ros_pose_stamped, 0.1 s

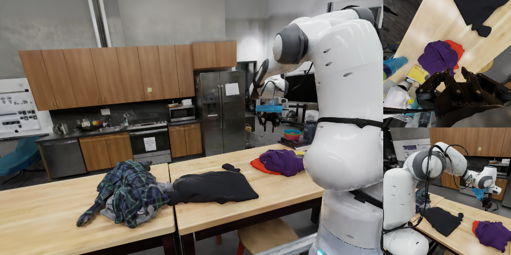R 562 -255 257, 5 -2 -100, 81 58 3, 44. Camera -208 434 566, 94 -23 -26, -26 -96 -9
pose: {position: {x: 0.5621, y: -0.2545, z: 0.2571}, orientation: {x: 0.457, y: 0.889, z: 0.003, w: 0.026}}
gripper: {position: 0.0435}

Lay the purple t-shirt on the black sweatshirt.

pose: {position: {x: 0.5736, y: -0.2998, z: 0.2531}, orientation: {x: 0.497, y: 0.868, z: 0.004, w: 0.017}}
gripper: {position: 0.0442}
